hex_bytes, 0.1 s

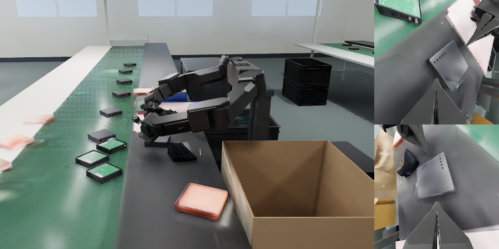R -154 598 1597, 20 68 -71, -84 49 23, 0. L -164 596 1430, -6 74 67, 63 -49 60, 0. Camera 650, 0 34 94, 100 0 0

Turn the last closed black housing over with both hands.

7D382783B800800800FFF7D27D884C800800800FFF
